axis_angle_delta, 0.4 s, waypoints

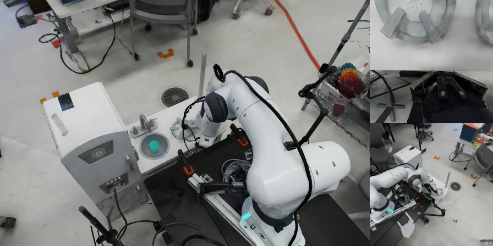R 475 -60 -34, 9 2 -100, 5 -100 -1, 0. Camera -112 362 1240, 51 -26 -82, -45 -89 0

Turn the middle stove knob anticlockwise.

position: -0.2 1.6 -0.4; rotation: -0.91 -0.09 -0.39 0.7; gripper: 0.0
